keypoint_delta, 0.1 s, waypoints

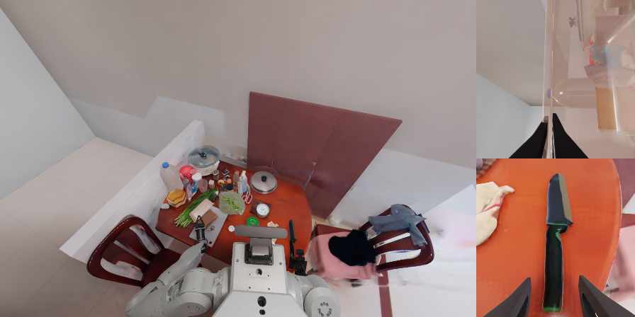R 368 1302 359, 11 58 80, 99 1 -14, 44. L -292 1238 595, -17 -28 95, -26 94 23, 4. Camera 1383, 0 72 69, 100 1 0

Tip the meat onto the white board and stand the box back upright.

R500500501496500500505500499 L501503498503493498501502499
